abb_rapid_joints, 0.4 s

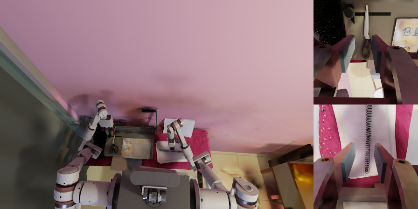R joints 135 -104 -117 -97 5 147 124, 333 -106 135, 0 -13 -99, -100 1 0, 28. L joints -120 -79 117 -122 -51 147 -60, 382 341 172, -20 0 -98, -1 -100 0, 24. Camera -17 -2 1323, 49 2 -87, 6 -100 1
T_ROB_R: MoveAbsJ [135.2,-104.4,-117.2,-97.1,5.2,147.0,123.7], vmax, fine, tool0;
T_ROB_R: g_MoveTo 27.9;
T_ROB_L: MoveAbsJ [-120.2,-79.3,116.8,-122.1,-51.0,147.1,-60.1], vmax, fine, tool0;
T_ROB_L: g_MoveTo 24.4;

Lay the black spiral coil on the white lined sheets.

Stop;
